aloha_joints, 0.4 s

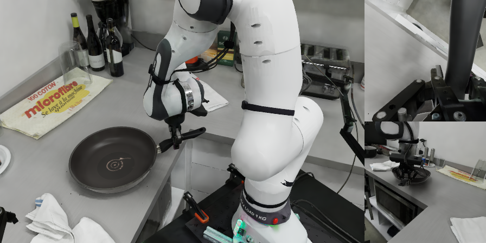R joints 5 18 -9 -149 10 166 -80, 424 -46 291, -1 0 -100, -92 40 1, 28. Camera -261 488 1088, 60 -50 -62, -64 -77 0
[0.094, 0.315, -0.164, -2.597, 0.177, 2.903, -1.395, 0.31]

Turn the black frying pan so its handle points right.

[0.003, 0.431, -0.105, -2.375, 0.114, 2.807, -1.633, 0.00]
